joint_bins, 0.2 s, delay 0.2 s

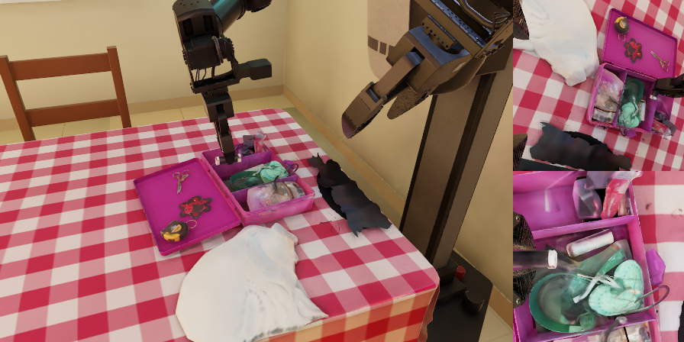R joints -70 -33 84 -79 17 -37 82, 420 -112 77, -13 3 -99, 13 99 1, 18. L joints -120 95 -103 -141 51 59 -57, 330 248 297, 13 -49 -86, -97 -26 1, 91. Camera 675 650 546, -33 -78 -53, -92 40 0

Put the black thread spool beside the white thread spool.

130 130 129 133 132 126 124 11 128 128 128 128 128 128 128 255
